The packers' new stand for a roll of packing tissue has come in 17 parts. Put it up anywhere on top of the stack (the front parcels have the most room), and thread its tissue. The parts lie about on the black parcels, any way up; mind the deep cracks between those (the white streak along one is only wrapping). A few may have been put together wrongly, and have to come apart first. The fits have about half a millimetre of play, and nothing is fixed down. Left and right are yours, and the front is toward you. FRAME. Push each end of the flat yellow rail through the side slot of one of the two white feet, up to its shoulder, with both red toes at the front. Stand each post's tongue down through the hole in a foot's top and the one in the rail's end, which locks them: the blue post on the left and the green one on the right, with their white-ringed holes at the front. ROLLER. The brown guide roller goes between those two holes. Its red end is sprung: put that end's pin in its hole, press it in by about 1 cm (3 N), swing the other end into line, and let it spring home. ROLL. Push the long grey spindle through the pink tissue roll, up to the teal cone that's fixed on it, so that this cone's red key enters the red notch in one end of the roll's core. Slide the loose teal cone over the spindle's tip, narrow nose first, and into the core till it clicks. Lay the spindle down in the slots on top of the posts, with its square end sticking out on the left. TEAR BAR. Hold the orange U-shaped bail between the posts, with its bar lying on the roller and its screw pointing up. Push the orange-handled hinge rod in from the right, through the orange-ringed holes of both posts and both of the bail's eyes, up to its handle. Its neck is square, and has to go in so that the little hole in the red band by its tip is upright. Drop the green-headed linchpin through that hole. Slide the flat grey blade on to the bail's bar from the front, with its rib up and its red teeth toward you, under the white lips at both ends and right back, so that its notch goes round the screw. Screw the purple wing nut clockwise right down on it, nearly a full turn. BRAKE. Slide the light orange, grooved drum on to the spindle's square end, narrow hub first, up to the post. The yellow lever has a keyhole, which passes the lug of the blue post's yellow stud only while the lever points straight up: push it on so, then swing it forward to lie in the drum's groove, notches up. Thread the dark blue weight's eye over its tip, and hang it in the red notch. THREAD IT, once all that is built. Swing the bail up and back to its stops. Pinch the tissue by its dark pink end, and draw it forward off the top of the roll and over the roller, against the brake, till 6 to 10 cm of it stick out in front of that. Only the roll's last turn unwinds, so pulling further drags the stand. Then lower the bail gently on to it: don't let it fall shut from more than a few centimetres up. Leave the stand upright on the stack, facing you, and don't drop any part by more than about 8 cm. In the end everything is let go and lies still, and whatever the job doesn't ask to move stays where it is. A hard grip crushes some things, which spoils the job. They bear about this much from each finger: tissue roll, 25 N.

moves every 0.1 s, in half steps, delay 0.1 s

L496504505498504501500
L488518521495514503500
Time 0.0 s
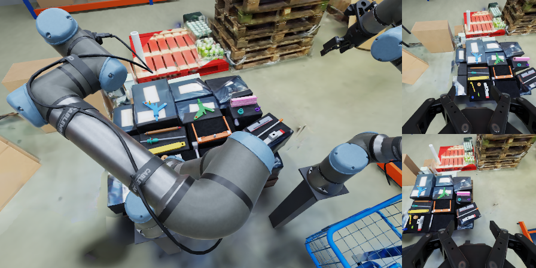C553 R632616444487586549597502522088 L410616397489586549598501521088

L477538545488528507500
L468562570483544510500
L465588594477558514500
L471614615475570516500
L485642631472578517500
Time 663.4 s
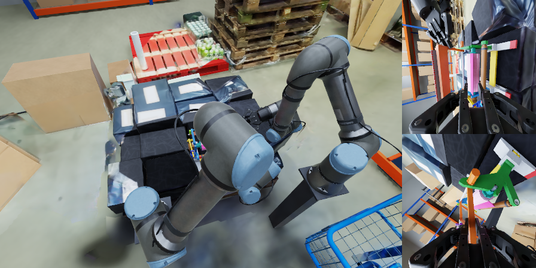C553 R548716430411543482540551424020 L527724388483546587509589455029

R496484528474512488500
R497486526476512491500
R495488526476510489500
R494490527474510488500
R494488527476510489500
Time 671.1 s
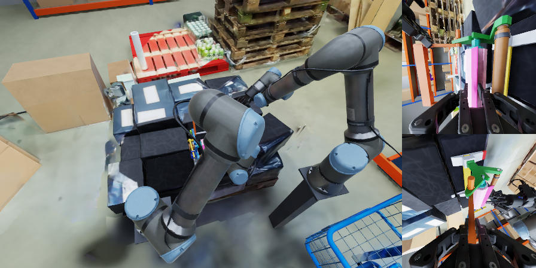C553 R544714454430559459518459410020 L521738414482546587509589455029

L501504504
L501498504500500500485
L498494506500500500485
L501492504500500500474
L501494502500500500488
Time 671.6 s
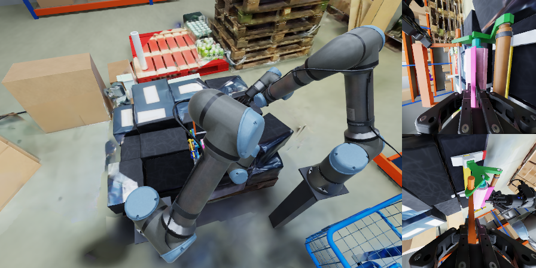C553 R544714454430559459518459410020 L521737415482546587509589455014

L502498501500500500489
hold
hold
hold
hold
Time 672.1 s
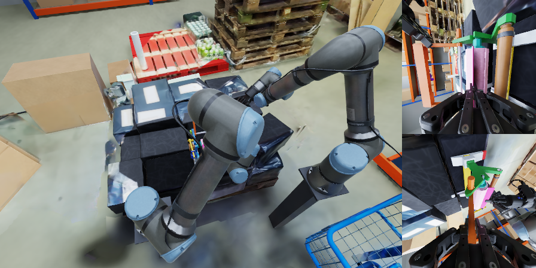C553 R544714454430559459518459410020 L521737415482546587509589455004

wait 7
L499500496
L501498490
L501498488498500499497
L501498488
L501498490
L501498490
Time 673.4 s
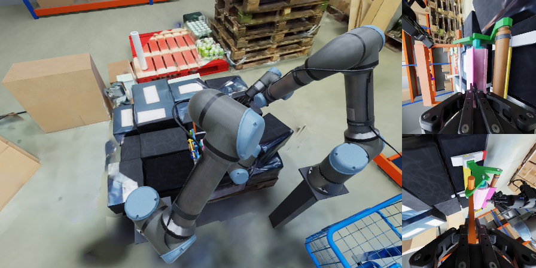C553 R544714454430559459518459410020 L522736413482547587510588454003

L500500492498500501497
L500500492
L500500494
L500500492
L500500494
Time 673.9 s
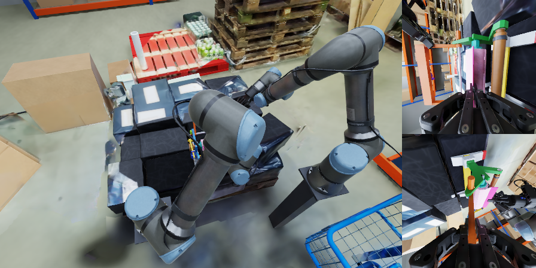C553 R544714454430559459518459410020 L522736412482547586510588454003

L500500494498500499497
L500500494
L500502494
L500502494
L500502494
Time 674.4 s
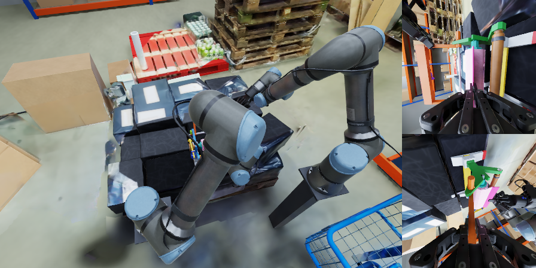C553 R544714454430559459518459410020 L522736411482548586510588453003

L500500492
L500500492498500499497
L500502494
L499502496
hold
